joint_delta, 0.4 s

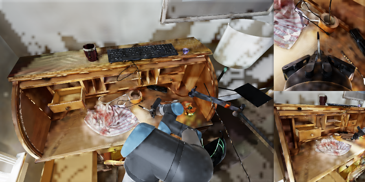R joints -222 -50 98 -151 -53 -84, 692 -241 210, 54 33 -78, 68 -72 16, 9. Camera 177 -14 1054, 66 -14 -74, -22 -98 -1

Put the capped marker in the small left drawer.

R495488521473494525491
